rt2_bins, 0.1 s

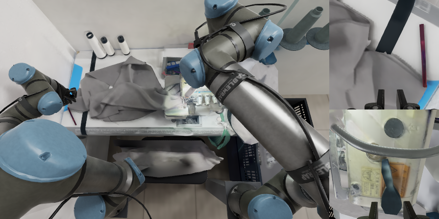R 518 -193 453, 3 -29 -96, 100 8 0, 34. L 458 537 265, 5 4 -100, -44 90 2, 17. Camera 146 7 1041, 32 6 -95, 1 -100 -6

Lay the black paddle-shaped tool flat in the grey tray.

0 128 126 125 128 128 128 157 127 132 128 128 127 131 204
